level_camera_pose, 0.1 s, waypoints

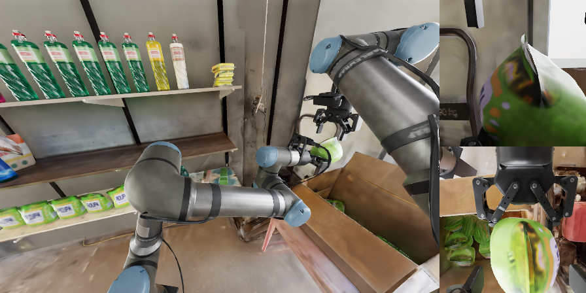R 441 214 477, 0 100 0, -29 0 96, 87. L 433 310 478, 93 22 28, 29 0 -96, 74. Camera 761, -3 43 90, 100 7 0
R610553369500600500471500596087 L608577370593522528529500404074

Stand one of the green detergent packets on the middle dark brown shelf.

R610553369500600500471500596088 L582574398584522549551499414035
